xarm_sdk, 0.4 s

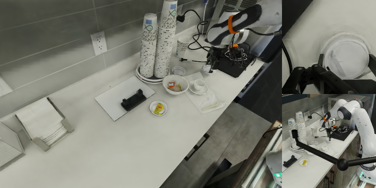R 558 -228 46, -5 -1 -100, -74 67 3, 78. Camera 269 607 620, 50 -43 -75, -63 -78 3
arm.set_servo_cartesian([557.7, -228.2, 45.9, 178.5, -2.3, -132.2])
arm.set_gripper_position(753)

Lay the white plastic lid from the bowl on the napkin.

arm.set_servo_cartesian([567.3, -229.8, 22.7, 179.8, -0.3, -131.1])
arm.set_gripper_position(359)
